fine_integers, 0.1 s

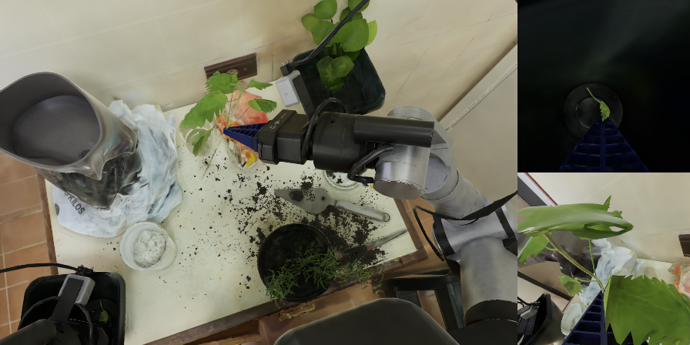R 459 -5 252, 57 77 -27, 56 -61 -57, 2. L 239 333 58, 24 -13 -96, -47 -88 0, 2. Camera 179 33 840, 31 -10 -95, -31 -95 0
45865,-452,25193,-19711,-3047,-10692,227,23882,33262,5789,29561,-7445,4163,196

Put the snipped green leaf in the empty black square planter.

45863,-449,25196,-19722,-3049,-10693,52,23883,33229,5773,29550,-7472,4161,2064
